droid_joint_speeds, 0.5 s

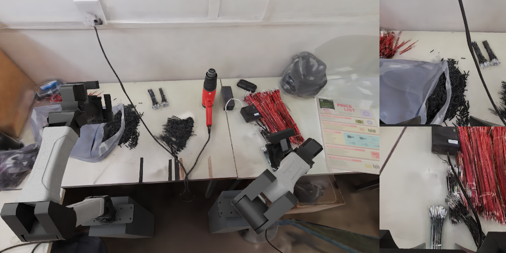R joints -55 67 35 -33 -32 -64, 185 -438 63, 65 0 -76, 21 -96 18, 44. L joints 0 72 69 -42 0 -1, 331 270 216, 71 0 -70, 1 -100 1, 74. Camera -109 -43 877, 50 -3 -87, -6 -100 1

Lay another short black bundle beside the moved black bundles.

[0.05, 0.09, -0.14, 0.28, 0.03, 0.07, 0.40, 0.00, 0.00, 0.00, 0.00, 0.00, 0.00, 0.00]
